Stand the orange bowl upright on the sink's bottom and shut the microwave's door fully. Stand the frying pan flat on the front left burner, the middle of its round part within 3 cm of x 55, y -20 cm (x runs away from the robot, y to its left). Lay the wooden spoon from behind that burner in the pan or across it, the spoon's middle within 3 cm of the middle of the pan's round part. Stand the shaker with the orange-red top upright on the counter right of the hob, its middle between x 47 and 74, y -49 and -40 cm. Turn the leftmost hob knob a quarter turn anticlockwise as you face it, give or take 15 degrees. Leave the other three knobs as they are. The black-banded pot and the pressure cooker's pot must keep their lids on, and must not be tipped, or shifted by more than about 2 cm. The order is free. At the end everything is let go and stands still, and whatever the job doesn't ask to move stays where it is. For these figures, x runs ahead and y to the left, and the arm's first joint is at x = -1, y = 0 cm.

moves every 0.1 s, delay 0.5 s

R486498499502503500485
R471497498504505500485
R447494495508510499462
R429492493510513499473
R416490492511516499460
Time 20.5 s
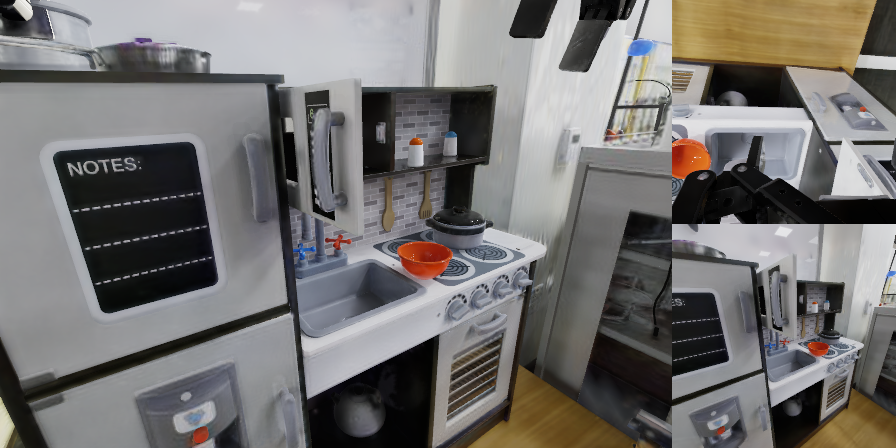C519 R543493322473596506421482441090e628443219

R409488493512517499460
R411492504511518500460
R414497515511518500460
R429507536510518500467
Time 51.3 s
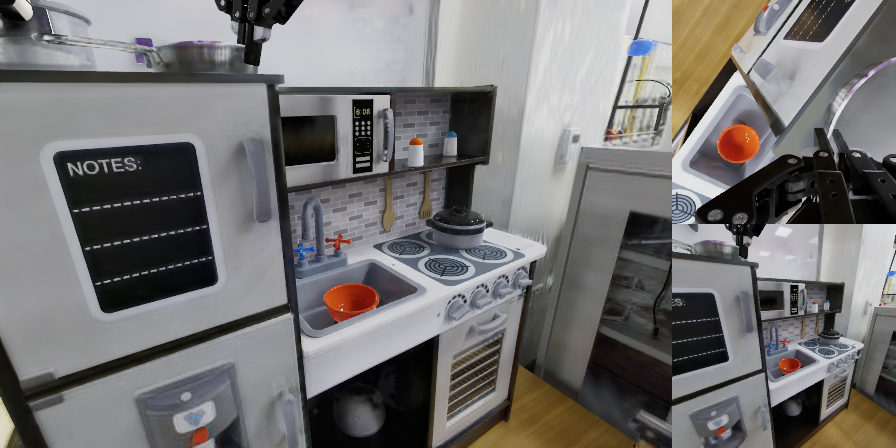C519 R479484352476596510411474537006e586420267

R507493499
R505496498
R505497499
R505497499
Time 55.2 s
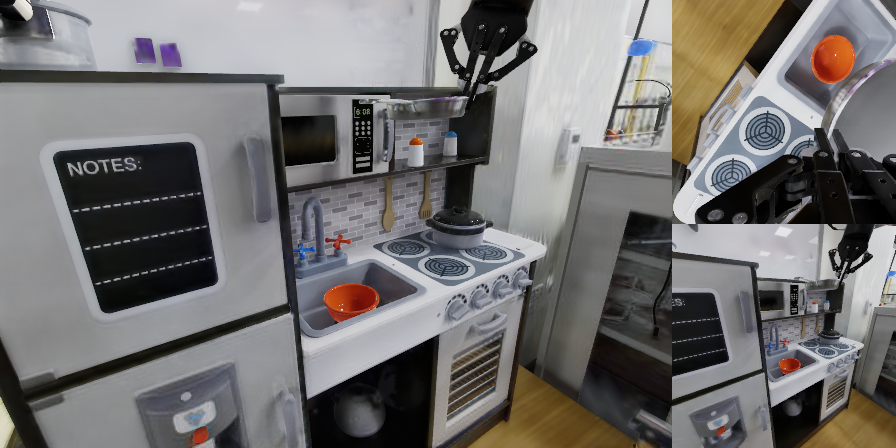C519 R552501380476596511411473537006e599420259

R521582538
R514586537
R506586536
R501585537498499498494
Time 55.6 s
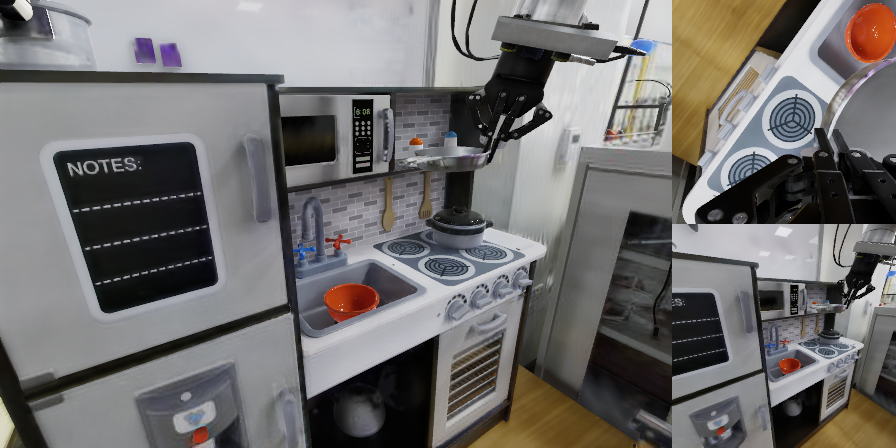C519 R566522390475596512411473538006e596420271

R498575532
R496565527
R495548521
R495533517
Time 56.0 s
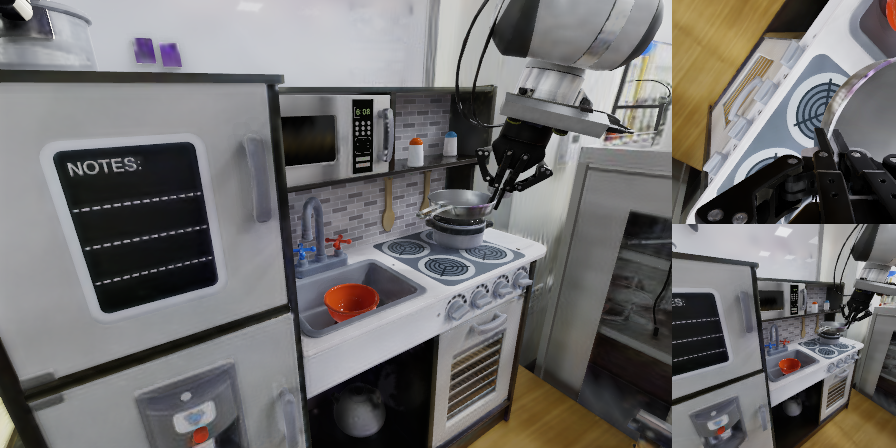C519 R573542396475596512412472538006e592422286

R495522514
R495516512
R495511511
R495508510
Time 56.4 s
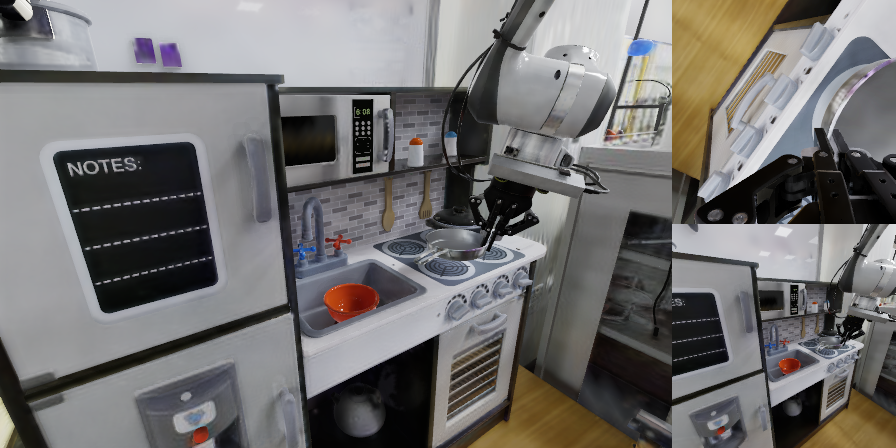C519 R575567402476596510412474539006e585430305

R495505509
R494504509
R494504508
R495504507
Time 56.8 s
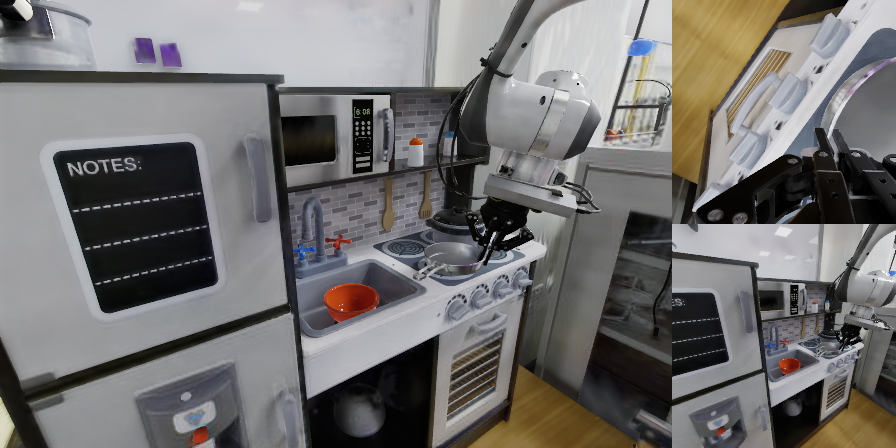C519 R575574404476597510412474539006e584434311

R497504505
R499503502
hold
hold
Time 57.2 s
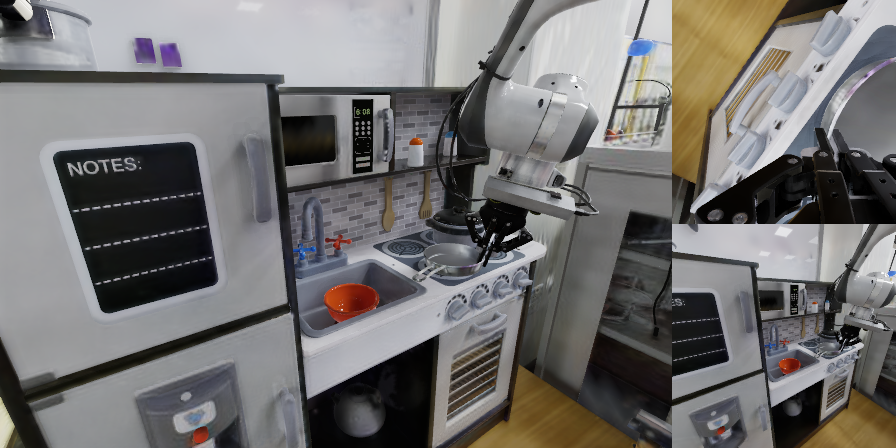C519 R575575404476597510412474539006e583434312

R499499498
R500499498
R500499498
R500499498
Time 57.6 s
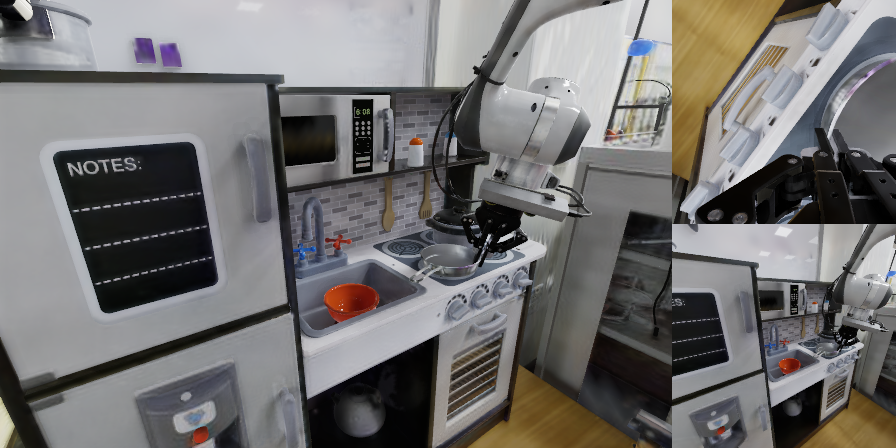C519 R574576406476597510411474538006e583436314

R500499498
R500499498
R500499498
R500499498
R500499498500500500522
R500499498500500500522
R500499498500500500520
R500499499500500500510
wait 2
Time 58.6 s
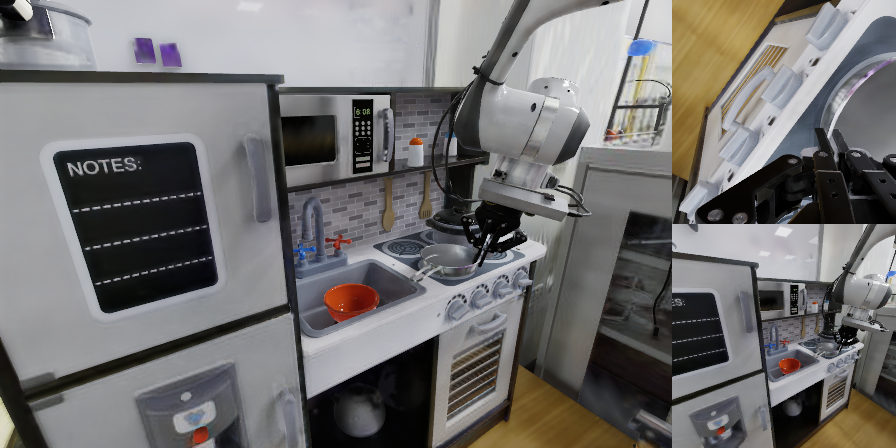C519 R574576406476597510411474538007e583436314

hold
hold
hold
hold
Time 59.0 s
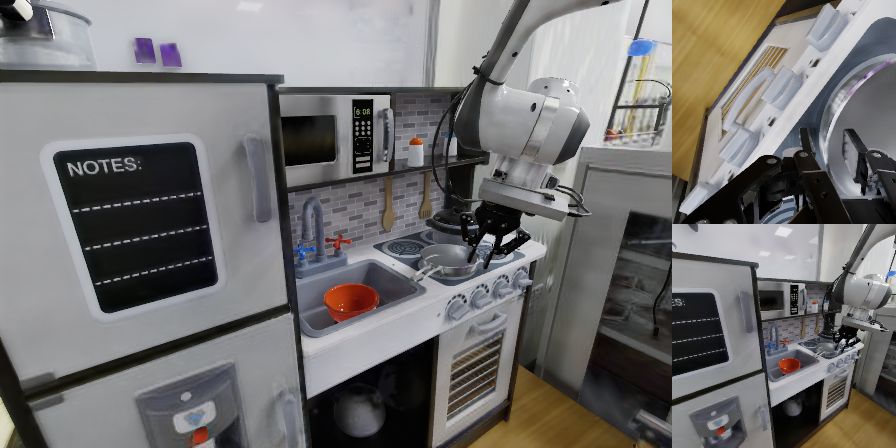C519 R574576406476597510411474538028e583436313

hold
R503486498
R506474496
R506464495499506503500
R505458494499512507500
R501463494497521511507
R496469495496527515507
R493476496495532518509
R492481497495535520500
R492483498494536521508
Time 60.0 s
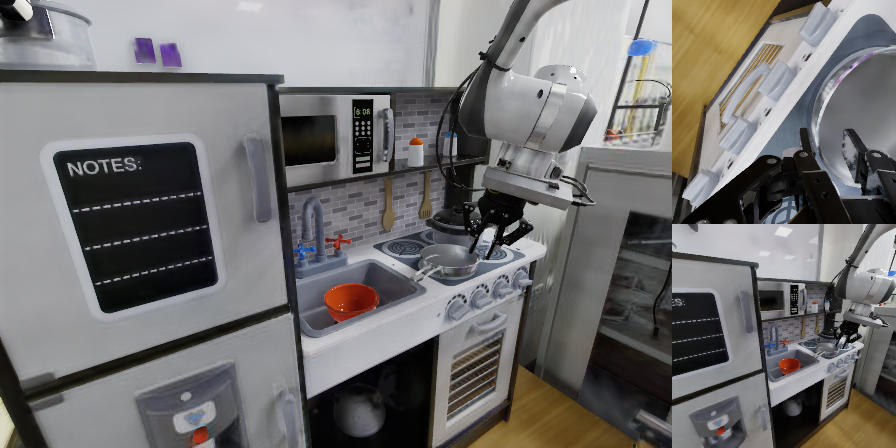C519 R575570407474596511412472539028e584433310

R492482499494536521505
R492480500494536521508
R491478501494536522500
R491476501493536522506
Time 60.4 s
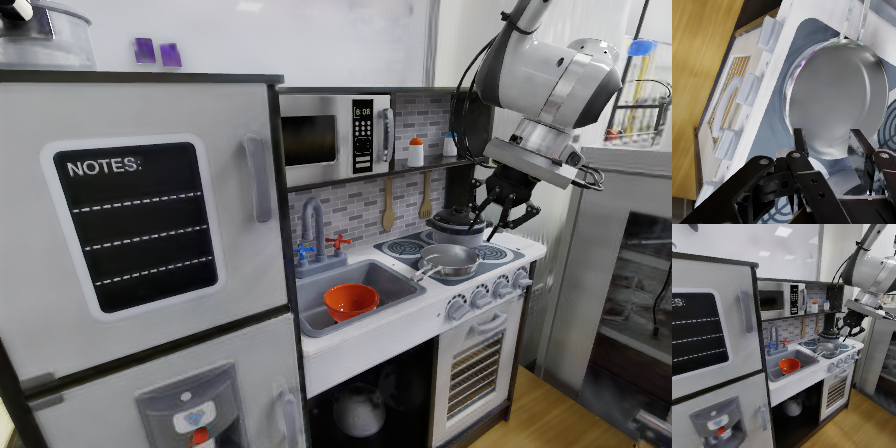C519 R574560407465592516427462557036e587429304

R492475502493536523500
R492473503493535524507
R493471504493534524500
R493468505493533525506
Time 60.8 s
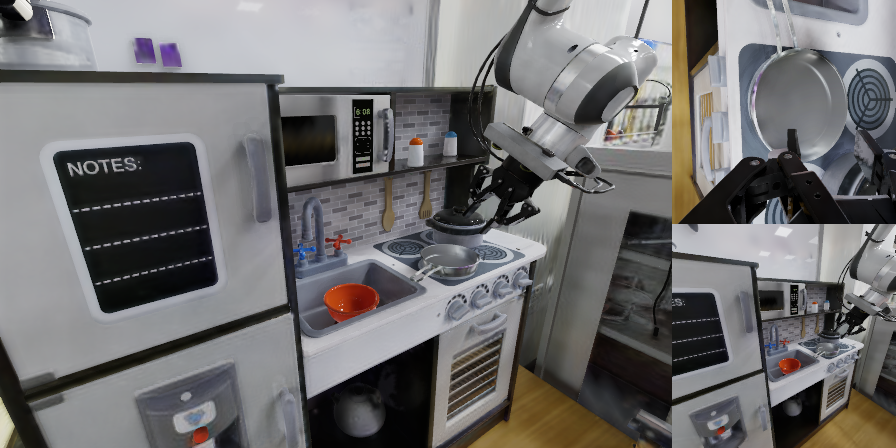C519 R571555408452584527461452578045e588427301

R492466505493532527500
R491463506493531528500
R491461507493529530500
R489460507493527531505
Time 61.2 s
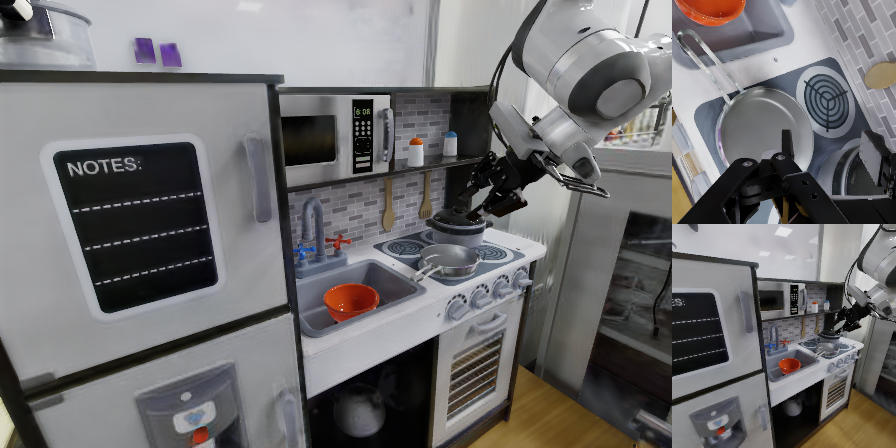C519 R566546410444570544507451587055e590425295

R488460508494526531505
R489464506494524529505
R489468505494522527500
R490476502494517522500
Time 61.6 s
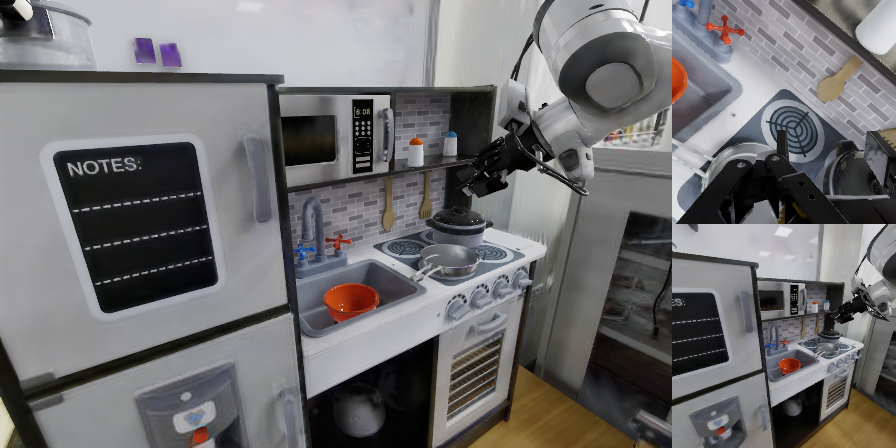C519 R562534414442555560546462580059e591423289

R492482501494514518500
R496492499494509512500
R499500497494506507500
R501506496495503504500
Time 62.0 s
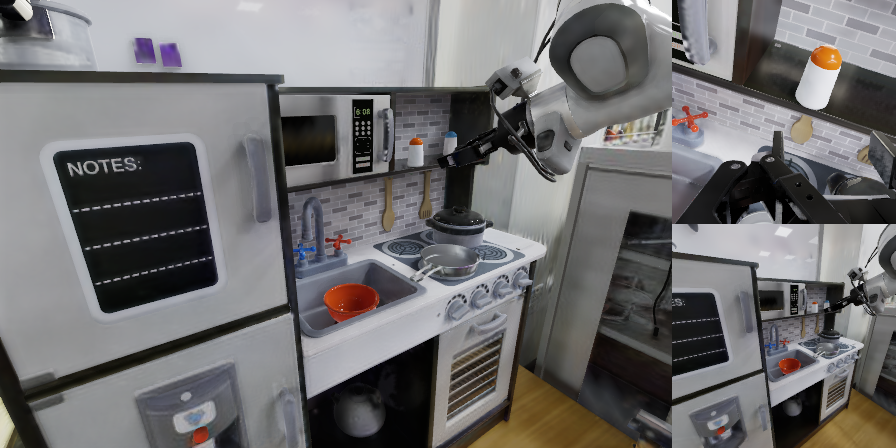C519 R558521418444538574574481565065e592422284

R501508495495503502500
R501509495495502501500
R501508495495502501500
R501507496496502501500
